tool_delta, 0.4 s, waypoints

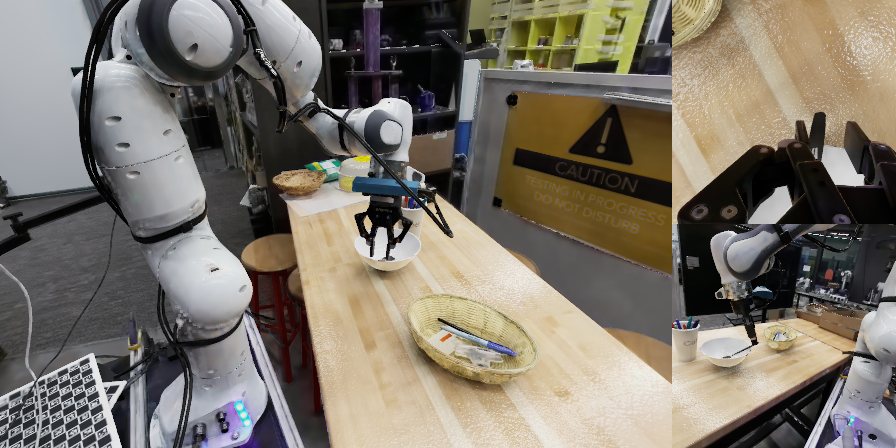R 81 440 687, -13 94 -31, -95 -3 32, 34. Camera 543, -3 46 89, 100 6 0

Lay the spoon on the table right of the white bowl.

R506498512503503503499
